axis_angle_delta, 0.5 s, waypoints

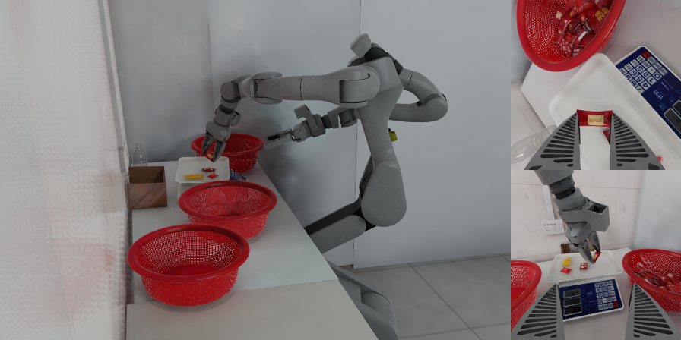R 350 -246 222, 92 3 -38, 3 -100 -1, 119. L 594 -233 160, 37 -25 -90, -78 44 -44, 54. Camera 100 1841 868, 14 -93 -34, -99 -14 0

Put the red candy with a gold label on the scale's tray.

left position: 0.0 -0.9 -1.6; rotation: -0.92 -0.31 -0.24 0.5; gripper: 5.0
